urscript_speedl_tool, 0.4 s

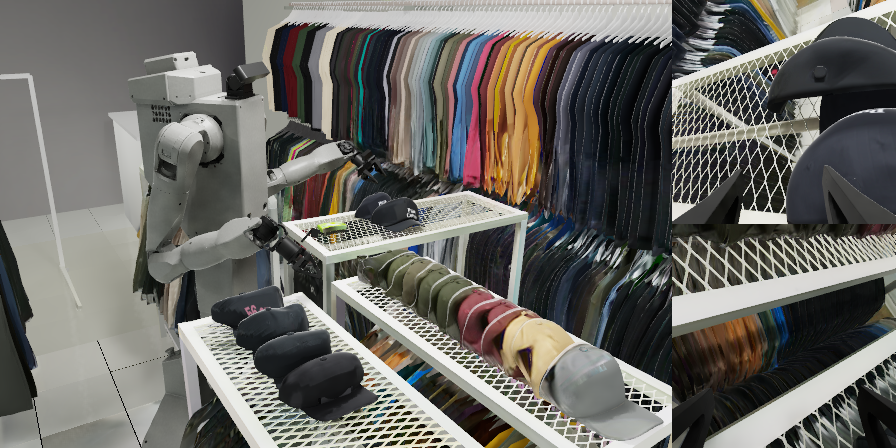R -53 744 1595, 76 59 -26, 1 -40 -91, 89. L 193 697 2486, 68 48 -55, -73 47 -50, 49. Camera 839, 0 34 94, 100 0 0

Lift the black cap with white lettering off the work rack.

speedl(in_tool([0.000, 0.000, 0.000, 0.00, 0.00, 0.00]), a=5) # right
rq_move(3) # right
speedl(in_tool([-0.118, -0.012, -0.107, -0.18, -0.17, 0.11]), a=5) # left
rq_move(114) # left
